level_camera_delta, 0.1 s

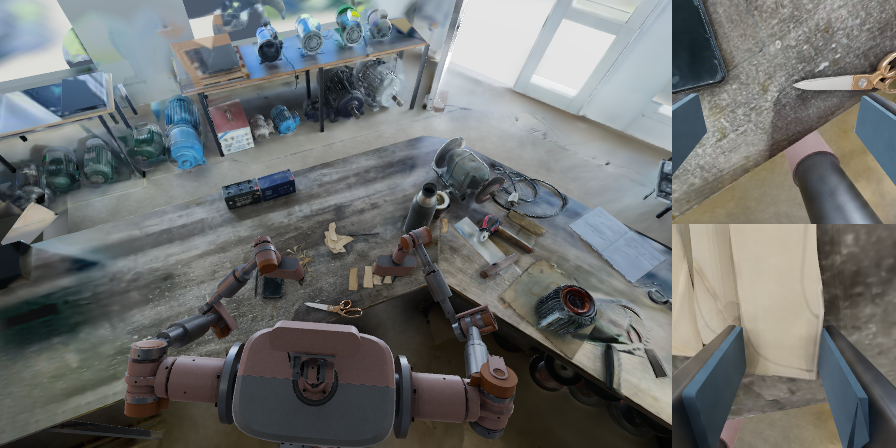R 223 1354 601, -9 100 -1, 100 9 3, 35. L -147 1217 531, 18 98 3, 97 -18 -18, 78. Camera 1388, 1 84 54, 100 -1 0

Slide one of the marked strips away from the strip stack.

R533503501500505492496 L500500500500500500501
